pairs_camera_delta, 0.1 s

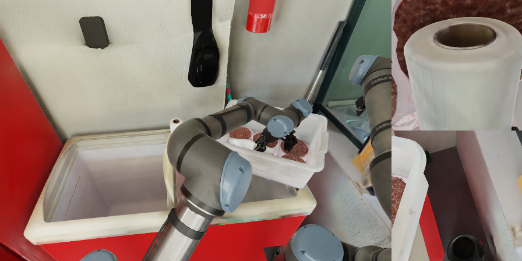R 628 -54 787, 6 51 86, 98 12 -14, 88. L 275 87 1030, -38 56 74, -43 60 -68, 66. Camera 856, 0 -75 -67

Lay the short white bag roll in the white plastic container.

R: position x=+0 y=+0 z=+0 rotation rx=-0.1 ry=+0.0 rz=+0.1 | L: position x=-1 y=-1 z=-1 rotation rx=+0.4 ry=+0.0 rz=+0.0 grip=+22
